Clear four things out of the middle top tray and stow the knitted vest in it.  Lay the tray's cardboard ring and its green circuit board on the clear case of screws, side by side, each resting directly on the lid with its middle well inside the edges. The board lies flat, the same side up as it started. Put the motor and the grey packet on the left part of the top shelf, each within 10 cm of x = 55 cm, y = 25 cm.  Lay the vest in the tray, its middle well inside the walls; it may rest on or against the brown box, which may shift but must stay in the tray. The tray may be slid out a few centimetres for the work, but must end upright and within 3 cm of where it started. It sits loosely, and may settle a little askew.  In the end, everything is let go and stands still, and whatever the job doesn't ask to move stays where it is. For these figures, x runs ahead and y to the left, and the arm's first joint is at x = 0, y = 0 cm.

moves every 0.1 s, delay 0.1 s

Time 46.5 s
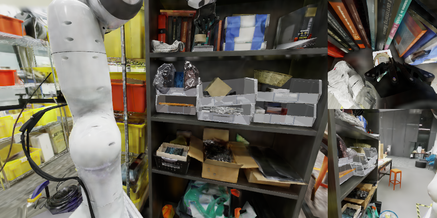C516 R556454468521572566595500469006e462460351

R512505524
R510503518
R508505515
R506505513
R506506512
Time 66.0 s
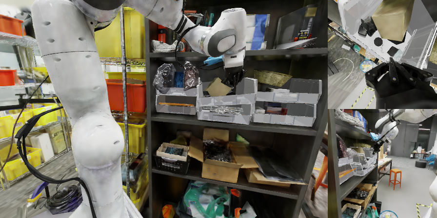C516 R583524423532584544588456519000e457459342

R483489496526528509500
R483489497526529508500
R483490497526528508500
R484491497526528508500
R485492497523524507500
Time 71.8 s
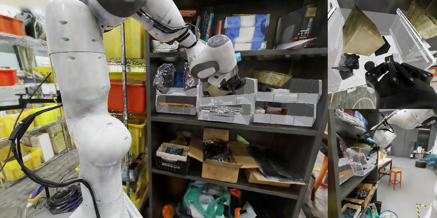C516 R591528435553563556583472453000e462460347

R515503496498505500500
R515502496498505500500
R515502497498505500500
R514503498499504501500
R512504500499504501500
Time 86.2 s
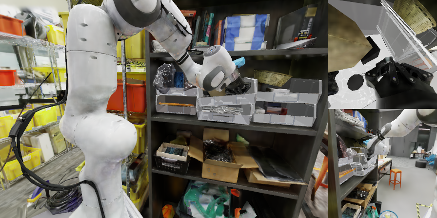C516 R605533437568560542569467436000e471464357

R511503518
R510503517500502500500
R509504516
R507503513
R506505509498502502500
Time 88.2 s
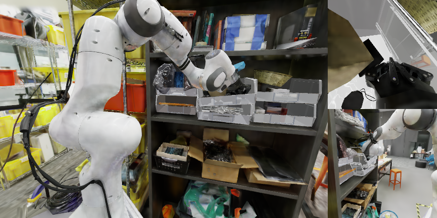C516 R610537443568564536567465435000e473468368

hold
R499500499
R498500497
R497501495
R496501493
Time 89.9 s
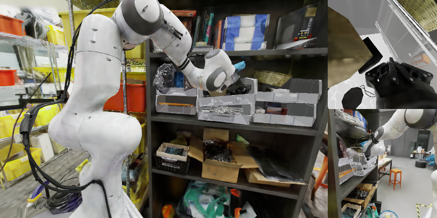C516 R609537441568564536567465435000e472467367

hold
hold
hold
hold
hold
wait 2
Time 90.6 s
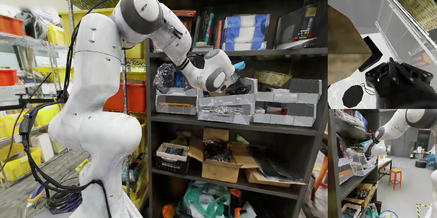C516 R608537441568564536567465435000e472467366

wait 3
R499501499
R498501496
R496501494
R495501492
R494501489
R493501487
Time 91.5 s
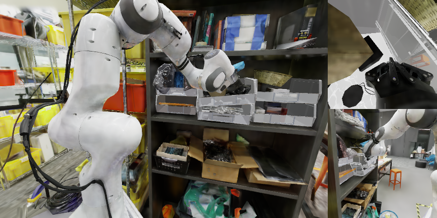C516 R608537440569563536567464435000e471467366

R493501488
R494501490
R495501492
R496501493
R496501493
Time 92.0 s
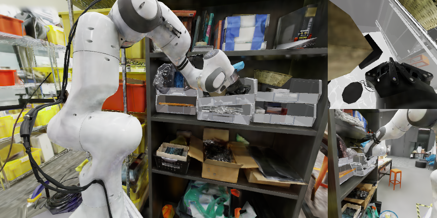C516 R607538439569563536567464436000e471466364

R497501493
R497501493
R497501493
R497501494
R498501495
R499502496
R500501497
R500501498
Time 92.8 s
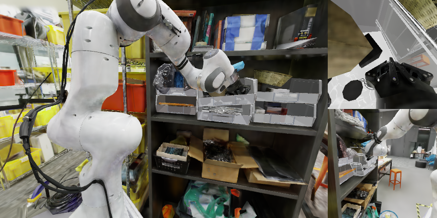C516 R606537438568563536568464436000e470465363

R501501499
R502501499
R502501499
R503501500
R503501500
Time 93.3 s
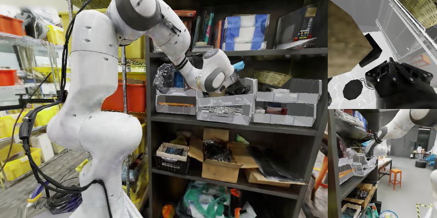C516 R605538437568564537568465435000e470465362

R503501500
R503501500
R503500500
R503500500
R503500500
R503500500
R503500500
R503495502501500499500
R503490504502499498500
R501485503503498498500
R499480503504497498500
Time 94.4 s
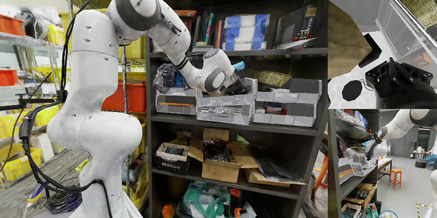C516 R605538437568564536568466435000e470465362

R493474499504494498500
R487469496504492498500
R481466490502489499500
R477465486500488500500
R479468487500489501500
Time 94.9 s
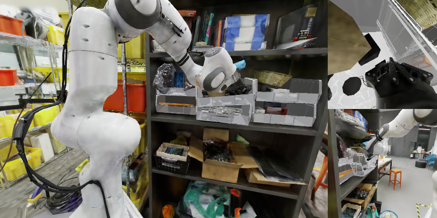C516 R604535434565565540572466439000e470463357

R479469488499489501540
R481471490499489501540
R482474492498490501540
R483476495498490500539
R485478499499492499530
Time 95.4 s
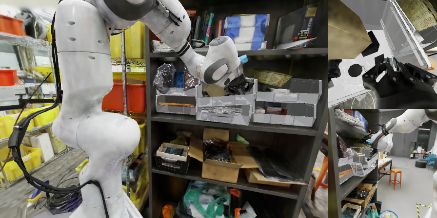C516 R599531429558569543578468447029e467461348

R485477498498491500521
R485476495496489501512
R488475495497490500500
R492474497499492498500
R495476502501494497500
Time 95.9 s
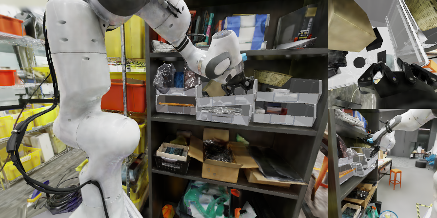C516 R595530426552573544583468454049e465460343

R496480504501496497500
R497482505501496498500
R497483505501497498500
R497483505502497498500
R497487505501498498500
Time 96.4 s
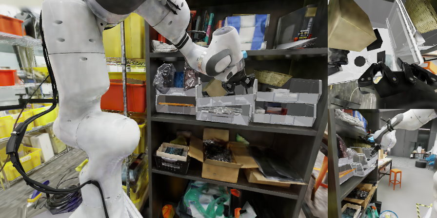C516 R595527427552572545584467456049e464459341

R498492503
R499497502
hold
R502502499
R502502499
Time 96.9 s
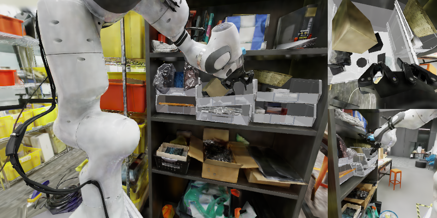C516 R594524428552571547584466457049e463459340

R502502499
R502502500
R501502501
R501502501
R501502501
R502502500
hold
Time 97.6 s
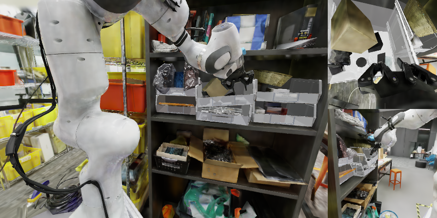C516 R594525427552572546584466458049e463459340

hold
hold
hold
hold
hold
hold
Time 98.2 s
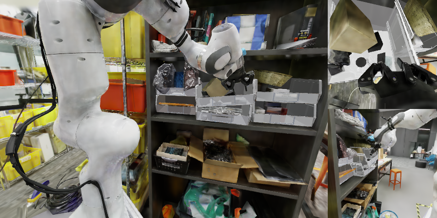C516 R594525427552572546584466457049e464459341

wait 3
R498505499500502504500
R496510497499504508500
R493514495498506511500
R492516493496506513500
R492516493494506513500
R492515493493505513500
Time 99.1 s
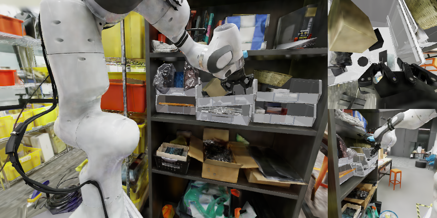C516 R592530426546578541584475452049e464459342

R494514494491504512500
R495513495489503512500
R496511496487502510500
R498510496486502509500
R499508497485501507500
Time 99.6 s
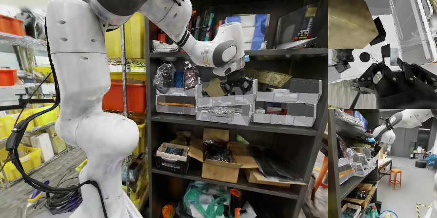C516 R590535424536589529585481451049e466460345

R501507496485501506500
R502505496484500504500
R503503496484499502500
R503502496484498501500
R503502497484498500500
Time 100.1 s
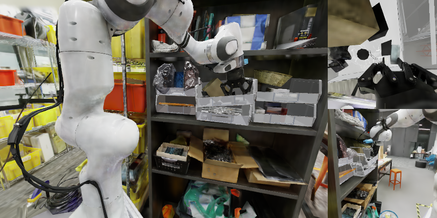C516 R591537422532594512586476455049e469462351

R504503497485498499500
R505504498487498498500
R505504498490498497500
R504504498491498497500
R505505497491498496500
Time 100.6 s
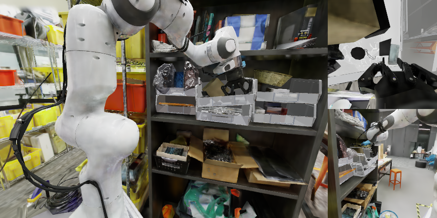C516 R593538421536593499586467461049e471463355

R504505497492498497500
R502504498494498498500
R501502500496499499500
hold
hold
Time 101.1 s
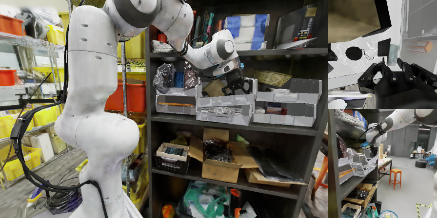C516 R595539420539592494585462464049e471464357

R498501499
R498501499
R498501499
R498501499
hold
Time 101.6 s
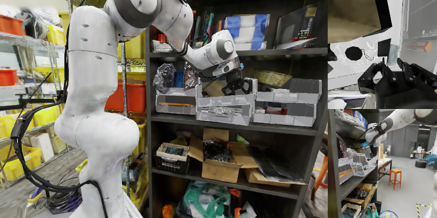C516 R595539420539592493585461465049e471464357

hold
hold
hold
R500501500500499500460
R500501500501499500460
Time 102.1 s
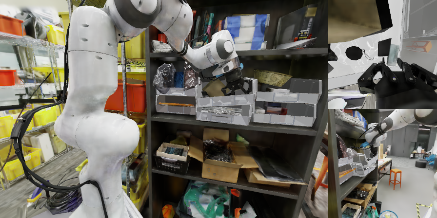C516 R594539420539592492585461465047e471464357

R499502500501500501460
R496504502502500502460
R496504502502500502460
R496504502502500502460
R496504502
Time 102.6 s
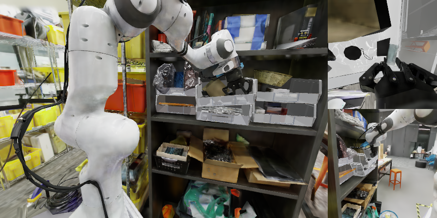C516 R595538420539591492585460465040e471464357

R496504502
R496504502
R497504502
R497504502
R497504502
R497504502
R497504502
R496504502
R496504502
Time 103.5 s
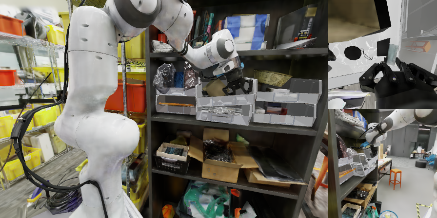C516 R595538420539592492585461465040e471464357

R496504502
R497504502
R497504501
R497504501
R497504501
R497504501
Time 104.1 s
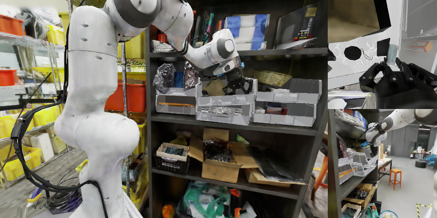C516 R595538420538592493585462464040e471464357

R497504501
R497500501
R497496501
R497491501501499500490
R497487501
R498487501
R498487501
R497488502504498500490
R495488503508498501490
R494489504512497501490
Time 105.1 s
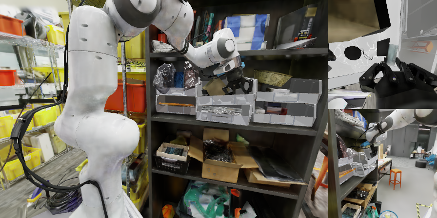C516 R595538420537593496586464463040e471463356

R493489505514497501490
R491490506516497501490
R490491507516496500490
R488491509516496500490
R487491510516496500490
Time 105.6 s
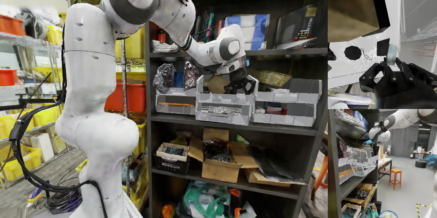C516 R595538420534593512587474459040e470462353

R486489512516496500490
R486488512516496499490
R486485512515495498490
R486482512514494496490
R484482510513494496463
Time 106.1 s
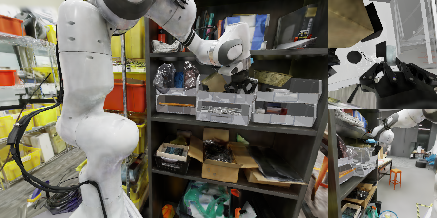C516 R594536422533589531588482457036e468461348

R483478511514494496463
R488467510514493492463
R493460504513493490490
R496459499512494488490
R497458497511494487490
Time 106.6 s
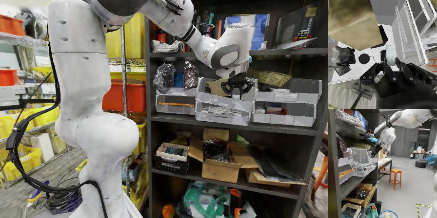C516 R589532427532581548590489458036e465460343

R497459496510494487490
R497459497510495487490
R498466496506496489490
R499473496503497491490
R501479496500497493490
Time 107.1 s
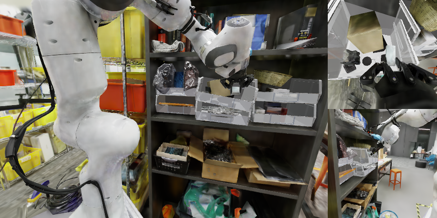C516 R587525427536573559591487460036e462459337

R503481497500498493490
R504482497499498493490
R504482497499498493490
R503485497499499495490
R502489497499499496490
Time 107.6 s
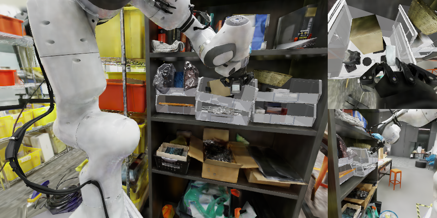C516 R588522427538571560591484461036e462459335

R501494497
R501498499
hold
R500503500
R501503500
